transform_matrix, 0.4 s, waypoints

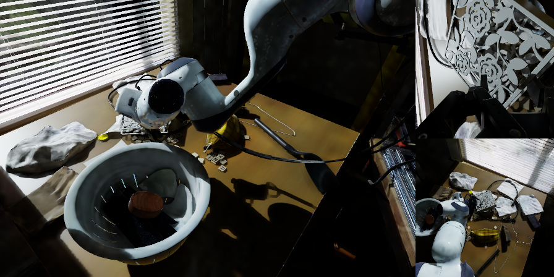R 828 -117 55, 51 -54 -67, -57 37 -73, 52. Camera 479 465 545, 17 -74 -65, -97 -24 2
matrix: -0.643 -0.574 0.506 0.828 -0.755 0.369 -0.541 -0.117 0.124 -0.731 -0.671 0.055; gripper: 0.052

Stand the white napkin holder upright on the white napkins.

matrix: -0.635 -0.583 0.506 0.841 -0.762 0.366 -0.534 -0.126 0.126 -0.725 -0.677 0.044; gripper: 0.051
